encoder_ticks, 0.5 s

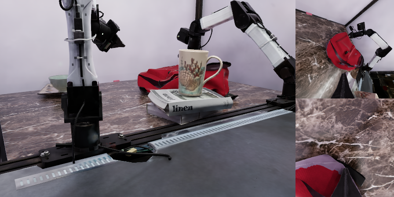R joints 13 135 117 -54 6 16, 530 -328 52, 31 -4 -95, -13 -99 0, 0. L joints -22 92 67 -8 43 -30, 368 129 219, 31 -86 -41, -43 -51 75, 0. Camera -552 563 269, 83 -49 -25, -51 -86 -1
2191,3585,3384,1432,2115,2228,0,1801,3100,2809,1955,2535,1706,0

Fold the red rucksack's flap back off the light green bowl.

2188,3581,3387,1419,2118,2225,0,1801,3100,2809,1955,2535,1706,0
